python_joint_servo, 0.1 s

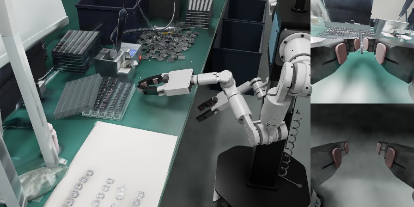R joints 77 -105 105 58 -59 8 -144, 410 -438 -418, 74 0 -67, 0 -100 0, 101. L joints -92 -105 156 -88 71 69 -74, 703 54 76, 96 -4 -28, -2 -100 7, 21. Torso joints 189. Base. Camera 300 1678 1165, 16 -80 -58, -98 -19 0
right.servo_j([1.351, -1.828, 1.837, 1.004, -1.030, 0.132, -2.509])
right.gripper.move(0.101)
left.servo_j([-1.609, -1.841, 2.716, -1.543, 1.234, 1.199, -1.293])
left.gripper.move(0.021)
torso.move(0.189)
base.move(0.000, 0.000, 0.000)

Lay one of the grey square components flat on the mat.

left.servo_j([-1.602, -1.834, 2.714, -1.543, 1.230, 1.186, -1.306])
left.gripper.move(0.020)
base.move(0.000, 0.000, 0.001)
